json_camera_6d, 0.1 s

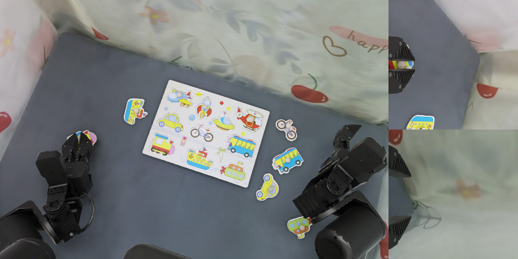R 401 25 878, 63 -43 65, 68 71 -18, 63. L -298 26 980, -13 -60 79, 99 -16 4, 13. Camera 1015, 0 -24 -97
{"right": {"position": [0.401, 0.025, 0.878], "rotation": [0.386, -0.556, -0.736, 0.678, 0.712, -0.182], "gripper": 0.063}, "left": {"position": [-0.298, 0.026, 0.980], "rotation": [-0.103, -0.785, -0.610, 0.986, -0.161, 0.040], "gripper": 0.013}}

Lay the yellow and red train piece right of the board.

{"right": {"position": [0.401, 0.025, 0.878], "rotation": [0.387, -0.556, -0.736, 0.678, 0.712, -0.181], "gripper": 0.064}, "left": {"position": [-0.233, 0.052, 0.969], "rotation": [0.032, -0.793, -0.609, 0.999, 0.050, -0.012], "gripper": 0.000}}
